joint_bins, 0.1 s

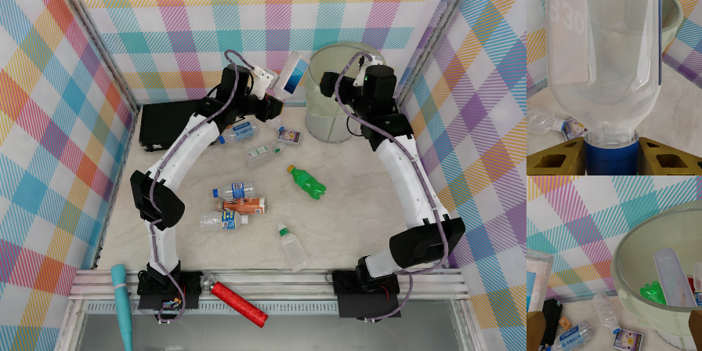R joints 12 86 94 -25 0 21, 461 -213 404, 93 19 -30, 7 -93 -35, 92. L joints -31 113 119 -36 19 0, 458 -30 329, 53 -70 -48, -73 -66 17, 29. Camera -159 -1 970, 50 1 -87, 0 -100 -2

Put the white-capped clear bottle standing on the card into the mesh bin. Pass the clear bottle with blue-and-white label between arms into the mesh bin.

132 125 123 134 127 137 255 128 128 128 128 128 128 14
